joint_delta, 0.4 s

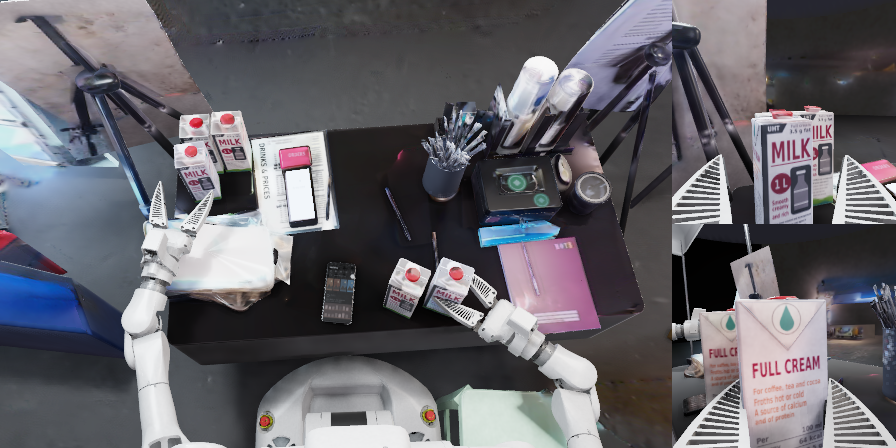R joints -83 -39 9 -84 46 29 62, 405 -245 108, 65 76 -1, 76 -65 -4, 84. L joints 58 21 -16 -85 -21 -8 -30, 653 387 155, 98 -21 0, -21 -98 -2, 118. Camera 27 20 1324, 41 0 -91, -3 -100 -1

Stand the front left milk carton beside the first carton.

R496498501496505497494460 L500500501501502498500502
